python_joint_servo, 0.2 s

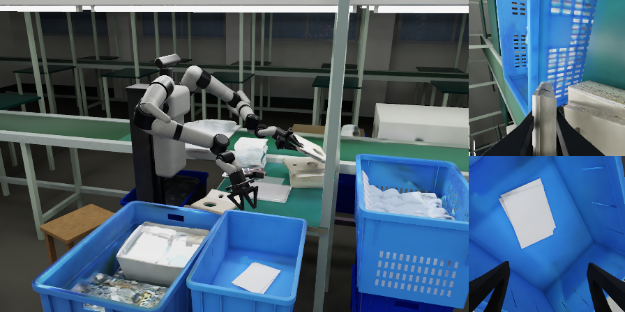R joints -50 68 -57 -104 11 48 -28, 494 -374 123, 43 -18 -89, 76 -45 46, 70. L joints -48 34 -61 -109 -20 64 -14, 593 86 208, 87 4 -49, -49 -8 -87, 16. Camera 898 -1663 812, -31 89 -34, 94 33 0
right.servo_j([-0.869, 1.182, -1.000, -1.819, 0.194, 0.840, -0.489])
right.gripper.move(0.070)
left.servo_j([-0.843, 0.595, -1.064, -1.898, -0.349, 1.123, -0.238])
left.gripper.move(0.016)

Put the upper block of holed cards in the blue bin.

right.servo_j([-0.872, 1.219, -1.006, -1.861, 0.200, 0.784, -0.476])
left.servo_j([-0.829, 0.639, -1.044, -1.953, -0.316, 1.075, -0.242])
left.gripper.move(0.000)
